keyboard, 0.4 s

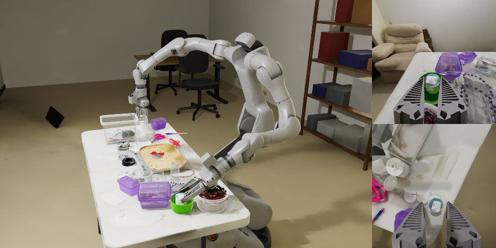R -305 806 2266, 0 100 0, -71 0 71, 73. L -17 793 1279, -81 50 -29, -34 0 94, 48. Camera 856, 0 34 94, 100 0 0

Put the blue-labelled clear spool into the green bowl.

R> f6 w1 L> f5 x6
